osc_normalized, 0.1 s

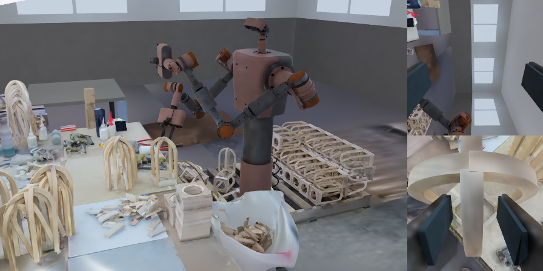R 469 -152 243, 40 41 -82, 72 -70 0, 37. L 522 -36 689, 1 -100 0, -1 0 100, 78. Camera 938 1742 964, -32 -88 -34, -94 34 0

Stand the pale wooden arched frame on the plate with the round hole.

[-0.001, 0.001, -0.002, 0.000, 0.000, 0.000, 1.00, 0.000, 0.000, 0.000, 0.000, 0.000, 0.000, -1.00]
